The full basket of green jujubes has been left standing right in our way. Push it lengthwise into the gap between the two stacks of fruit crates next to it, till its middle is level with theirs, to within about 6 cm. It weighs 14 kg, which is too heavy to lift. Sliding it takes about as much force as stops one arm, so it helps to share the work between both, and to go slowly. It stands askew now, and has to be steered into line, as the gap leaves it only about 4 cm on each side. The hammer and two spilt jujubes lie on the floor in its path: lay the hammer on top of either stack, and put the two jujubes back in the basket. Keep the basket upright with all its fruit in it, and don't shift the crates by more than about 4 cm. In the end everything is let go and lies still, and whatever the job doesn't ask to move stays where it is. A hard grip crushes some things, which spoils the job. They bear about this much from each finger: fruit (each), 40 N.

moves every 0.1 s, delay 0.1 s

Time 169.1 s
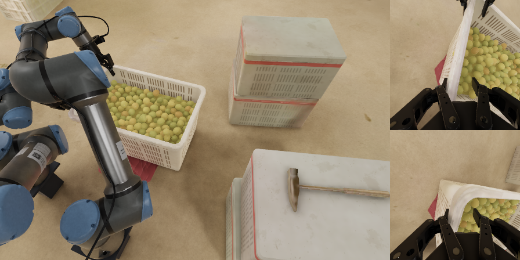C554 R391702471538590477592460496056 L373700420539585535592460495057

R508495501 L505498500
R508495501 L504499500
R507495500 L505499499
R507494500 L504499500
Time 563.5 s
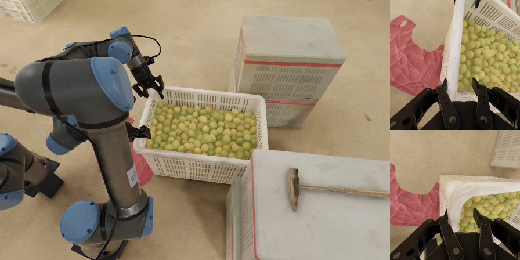C554 R454703433538588471592461501056 L447701379537587533592461500056

R495504501 L497505500
R496504500 L497505500
R497503500 L499504500
hold
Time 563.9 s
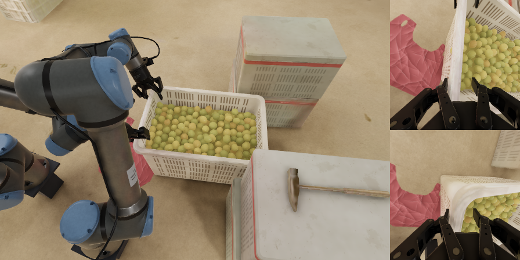C554 R452704433538588471592460501056 L446702379537587533592461500056

hold
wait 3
R501498500501501499500 L501499501500500499500
R502497500502501498500 L501499501501500498500
R503495500
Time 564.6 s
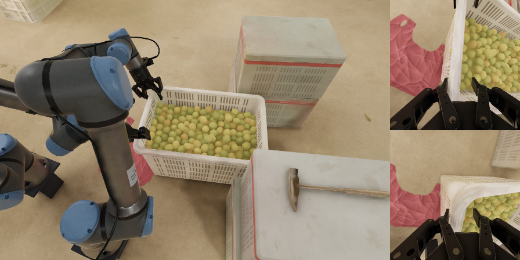C554 R453704433539588472592460500056 L446702379538587533592460500056

R502494501
R502494501 L500500500
R503494501
R504495500 L501498500
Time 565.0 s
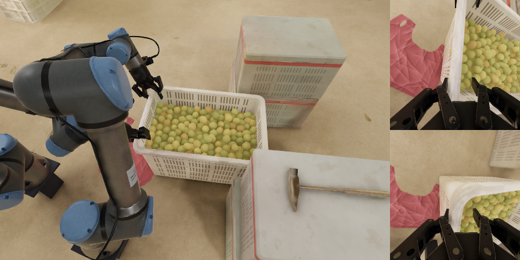C554 R453703433539588472591459500056 L446702380538586533592460500056

R504496500 L502497500
R504496500 L503496500
R505496500 L503496500
R505496500 L503496500
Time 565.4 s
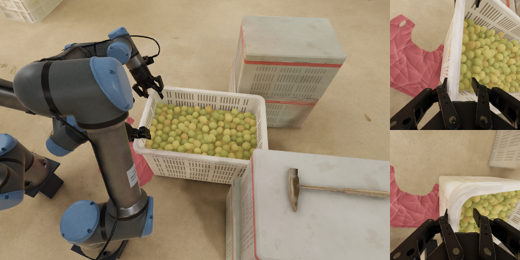C554 R454702433539588472591459500056 L447701380538586533591460500056

R506495500 L503497500
R506495500 L503497500
R507494500 L503496500
R507494500 L503496500
